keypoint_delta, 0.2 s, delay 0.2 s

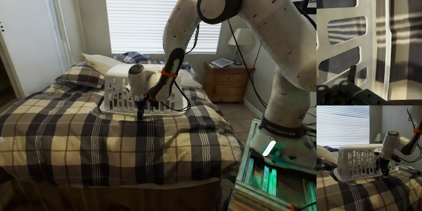R -87 499 862, 2 90 44, -4 44 -90, 83. Camera 566, 1 46 89, 100 -2 0

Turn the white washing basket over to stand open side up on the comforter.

R501502520496503498499501496
